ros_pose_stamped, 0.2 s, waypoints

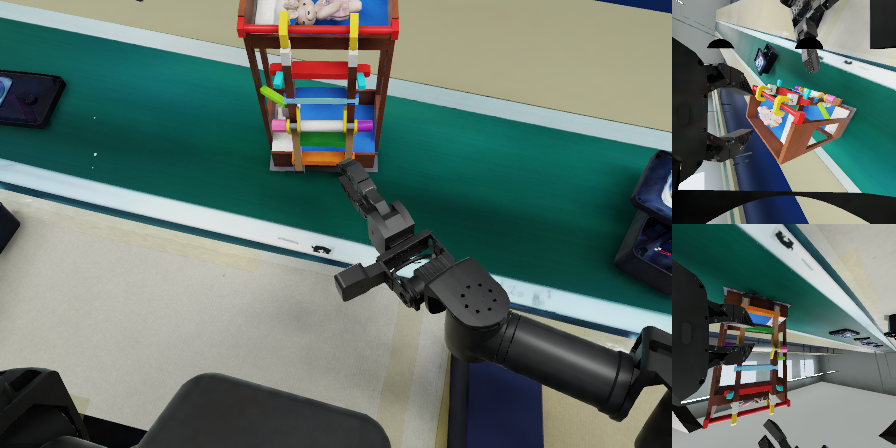R 522 37 172, 71 66 -23, 18 14 97, 33. L 653 161 448, 43 -56 -71, 79 61 0, 69. Camera 126 -43 881, 38 10 -92, 25 -97 0
right_pose: {position: {x: 0.5220, y: 0.0369, z: 0.1720}, orientation: {x: 0.318, y: 0.716, z: 0.572, w: 0.243}}
right_gripper: {position: 0.0334}
left_pose: {position: {x: 0.6526, y: 0.1606, z: 0.4479}, orientation: {x: 0.408, y: 0.829, z: -0.170, w: 0.343}}
left_gripper: {position: 0.0692}

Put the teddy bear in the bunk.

right_pose: {position: {x: 0.5221, y: 0.0368, z: 0.1721}, orientation: {x: 0.318, y: 0.716, z: 0.572, w: 0.243}}
right_gripper: {position: 0.0338}
left_pose: {position: {x: 0.6325, y: 0.1759, z: 0.4637}, orientation: {x: 0.409, y: 0.828, z: -0.169, w: 0.344}}
left_gripper: {position: 0.0702}
